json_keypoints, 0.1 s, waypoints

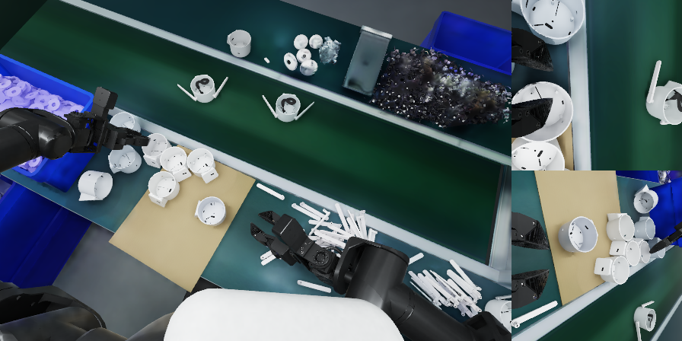R 277 70 152, 26 70 -67, 94 -35 0, 26. L 420 531 78, 47 -15 -87, -15 -98 9, 36. Camera 174 39 897, 30 11 -95, 34 -94 0
{"right": {"points": [245.1, -13.5, 232.5, 255.3, 78.3, 152.5, 298.1, 62.1, 152.5]}, "left": {"points": [363.5, 548.8, 181.9, 416.1, 503.3, 80.2, 424.7, 558.4, 75.4]}}

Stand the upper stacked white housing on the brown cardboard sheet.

{"right": {"points": [245.6, -12.8, 233.0, 254.9, 78.8, 152.7, 298.1, 62.8, 152.5]}, "left": {"points": [367.2, 545.9, 155.4, 418.5, 500.6, 52.8, 427.2, 555.9, 48.1]}}
